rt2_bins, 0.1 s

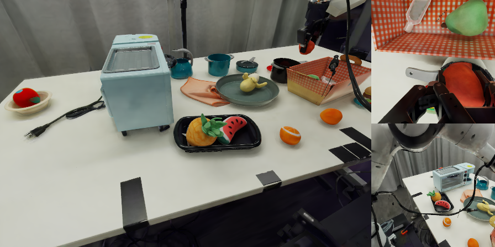R 643 -365 160, 5 -20 -98, -5 98 -20, 44. Camera 147 387 388, 73 -30 -62, -41 -91 -3

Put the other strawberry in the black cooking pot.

0 136 131 122 131 127 135 246
